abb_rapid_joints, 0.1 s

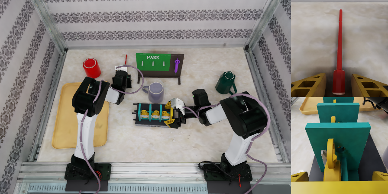R joints 22 103 30 34 -58 -34, 258 -52 57, 7 94 -34, 100 -7 0, 75. L joints -19 127 60 38 -16 -9, 521 179 13, 88 -1 -47, -1 -100 0, 29. Camera -185 17 963, 51 3 -86, 1 -100 -3
T_ROB_R: MoveAbsJ [21.7,103.2,29.7,34.5,-58.3,-34.5], vmax, fine, tool0;
T_ROB_R: g_MoveTo 74.6;
T_ROB_L: MoveAbsJ [-18.8,127.3,60.0,38.1,-15.5,-8.9], vmax, fine, tool0;
T_ROB_L: g_MoveTo 29.2;

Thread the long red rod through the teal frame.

T_ROB_R: g_MoveTo 71.3;
T_ROB_L: g_MoveTo 26.2;
